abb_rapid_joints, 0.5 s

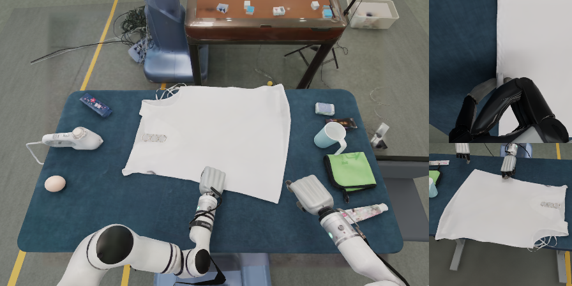R joints 39 -62 -11 -115 -55 66 -43, 324 -290 86, -8 19 -98, 93 37 0, 33, tips -17 94 122, -32 122 144, -28 70 86, -43 79 73, -62 80 69. L joints -87 -120 -14 -76 1 78 68, 381 -18 10, -7 -26 -96, 96 -27 0, 8, tips 15 98 109, 42 106 138, 33 78 77, 44 84 63, 57 82 49. Camera 261 -30 745, 38 1 -93, -2 -100 -2
T_ROB_R: MoveAbsJ [38.6,-62.3,-11.1,-115.0,-55.3,65.7,-43.2], vmax, fine, tool0;
T_ROB_R: g_MoveTo 33.4;
T_ROB_R: Set_thumb [-16.9,93.7,121.7];
T_ROB_R: Set_index [-31.6,122.1,143.7];
T_ROB_R: Set_middle [-27.6,69.9,85.8];
T_ROB_R: Set_ring [-43.3,79.2,73.5];
T_ROB_R: Set_little [-62.0,79.8,68.7];
T_ROB_L: MoveAbsJ [-87.0,-119.6,-14.0,-76.5,0.8,78.1,67.5], vmax, fine, tool0;
T_ROB_L: g_MoveTo 8.3;
T_ROB_L: Set_thumb [14.8,97.7,108.9];
T_ROB_L: Set_index [41.9,105.9,137.6];
T_ROB_L: Set_middle [32.8,78.5,77.1];
T_ROB_L: Set_ring [43.9,84.3,63.2];
T_ROB_L: Set_little [56.7,82.0,48.9];

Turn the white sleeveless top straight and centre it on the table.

T_ROB_R: g_MoveTo 40.4;
T_ROB_R: Set_thumb [-16.8,93.8,121.6];
T_ROB_R: Set_index [-31.6,121.3,143.5];
T_ROB_L: MoveAbsJ [-77.8,-100.2,1.0,-88.7,18.8,61.2,59.4], vmax, fine, tool0;
T_ROB_L: g_MoveTo 0.0;
T_ROB_L: Set_thumb [14.8,97.6,109.0];
